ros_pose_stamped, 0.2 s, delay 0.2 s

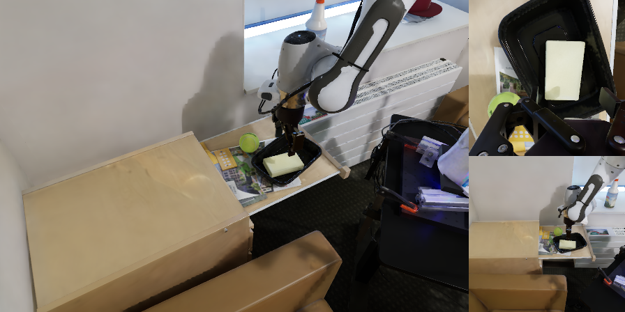R 491 62 61, 0 0 -100, -66 75 0, 84. Camera 376 780 762, 25 -64 -72, -93 -36 0
pose: {position: {x: 0.4913, y: 0.0618, z: 0.0611}, orientation: {x: 0.353, y: -0.936, z: -0.001, w: 0.001}}
gripper: {position: 0.0838}

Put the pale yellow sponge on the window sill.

pose: {position: {x: 0.4871, y: 0.0623, z: 0.0602}, orientation: {x: 0.351, y: -0.936, z: 0.000, w: 0.001}}
